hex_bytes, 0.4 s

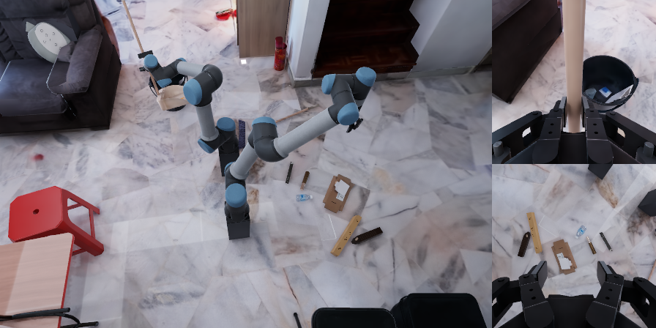R 448 1065 892, -5 100 -3, -67 -1 74, 60. L -643 1320 1594, -34 70 62, 88 1 47, 17. Camera 1971, 0 84 54, 100 0 0

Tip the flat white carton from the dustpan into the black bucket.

80080080080080080049E7FB7F182A807805800FFF
